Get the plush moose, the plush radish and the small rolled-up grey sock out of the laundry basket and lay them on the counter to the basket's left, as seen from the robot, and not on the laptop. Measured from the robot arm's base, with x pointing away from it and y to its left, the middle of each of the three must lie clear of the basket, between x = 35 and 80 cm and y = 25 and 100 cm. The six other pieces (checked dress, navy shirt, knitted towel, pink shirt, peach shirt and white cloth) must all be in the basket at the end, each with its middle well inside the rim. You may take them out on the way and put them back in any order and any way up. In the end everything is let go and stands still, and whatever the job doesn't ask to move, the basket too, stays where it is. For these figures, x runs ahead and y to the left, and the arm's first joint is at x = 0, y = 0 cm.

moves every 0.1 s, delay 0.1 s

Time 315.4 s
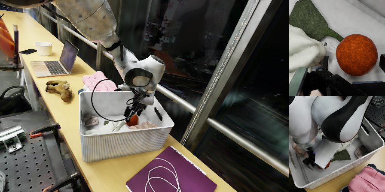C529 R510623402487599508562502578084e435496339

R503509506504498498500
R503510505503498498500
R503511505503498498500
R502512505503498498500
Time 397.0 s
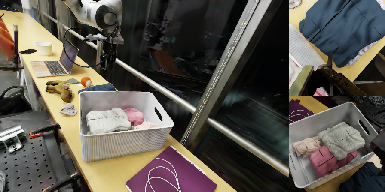C529 R465582445500600502522498598073e409478343

R500520510
R499520508
R499520508
R499520508
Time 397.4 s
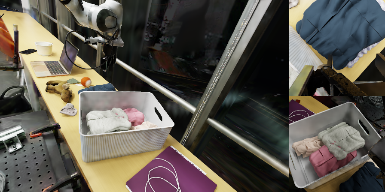C529 R465585446500600501522499598073e410480345

R499518509
R499515509
R499513509
R499511509
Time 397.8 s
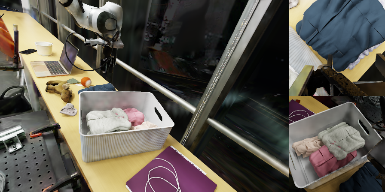C529 R465586446500600500522500598073e411481346

R500511508
R500510507
R500508505
R501504502
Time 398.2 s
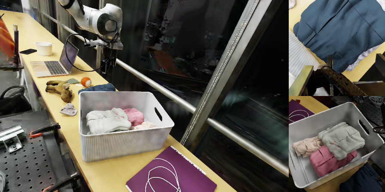C529 R465589448500600500523500597073e411483348

hold
R501498498
R500497497
R500497497
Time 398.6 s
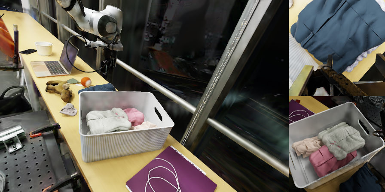C529 R465590449500600500523500597073e411484349

R500498497
R500499497
R499499497
R499499498
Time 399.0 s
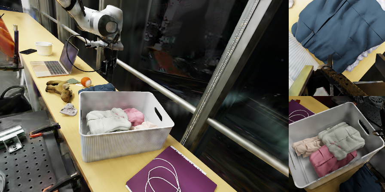C529 R465589449500600500523501597073e411484349

R498499498
R498499498
R496511494500500500507
R494522490500500500507
R492535486501501500507
R492543485502502499500
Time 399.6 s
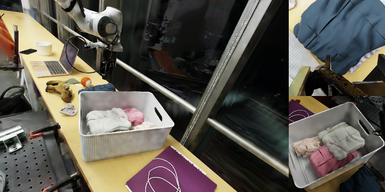C529 R464593446499600498523502597080e411484349

R492548485502503499500
R494536490502503499500
R495537493502503499500
R496539495503503499500
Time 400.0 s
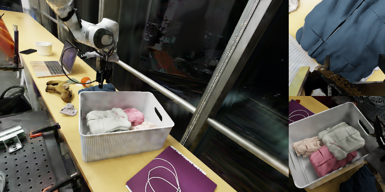C529 R462605441499600497525503597080e411485349

R496543496503503499500
R497535498503502499500
R499533501503501499500
R500529503503501499500
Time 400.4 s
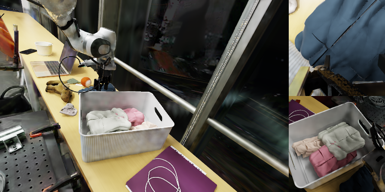C529 R460615439499600497527503596080e412487351

R501524505503501499500
R501523505503501499500
R501521506503501499500
R501520507503501500500
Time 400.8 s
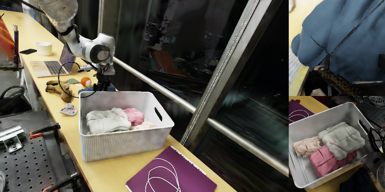C529 R460621438499600497527503596080e413490352

R501516507
R501514507503501500500
R502514508503501499500
R502514509503501499500
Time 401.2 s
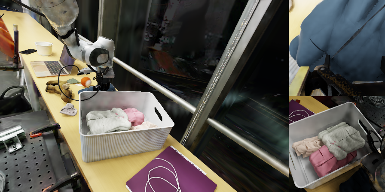C529 R460624437499600497527503596080e413491353

R502516509503501499500
R502514509503501500500
R503512509503501500500
R503509510503501500500
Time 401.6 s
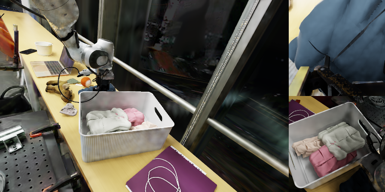C529 R460626437499600497527503596080e413492354

R503507510503501499500
R503506510503501499500
R503506510503501499500
R502506508503501500500
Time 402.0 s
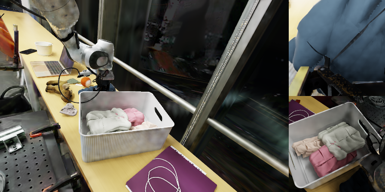C529 R460627438500600498527502596080e414493354

R501505506
R500503503
hold
hold
